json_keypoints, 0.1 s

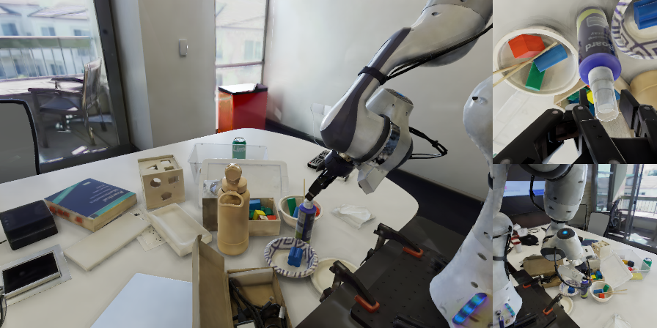R 410 -89 187, 41 7 -91, -17 99 0, 37. Camera 37 527 630, 65 -61 -46, -67 -74 4
{"arm": {"points": [360.0, -97.4, 295.5, 414.4, -116.8, 186.5, 404.7, -60.9, 186.5]}}

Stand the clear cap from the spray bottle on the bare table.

{"arm": {"points": [360.6, -96.6, 296.0, 412.6, -97.4, 187.4, 409.1, -77.4, 187.5]}}
